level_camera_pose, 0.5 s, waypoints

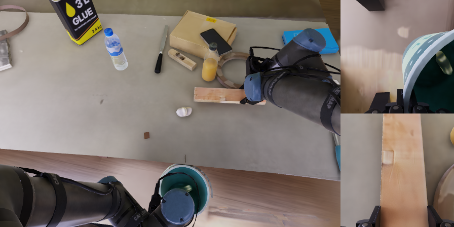R 250 713 473, -39 92 6, 11 -2 99, 60. L -5 829 47, 0 100 0, 14 0 99, 9. Camera 759, -5 87 49, 100 5 0
R562678368461592506511498599060 L499707262500600500514500599009

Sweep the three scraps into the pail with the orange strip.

R540684370461592506511498599020 L495707262500600501511499599000
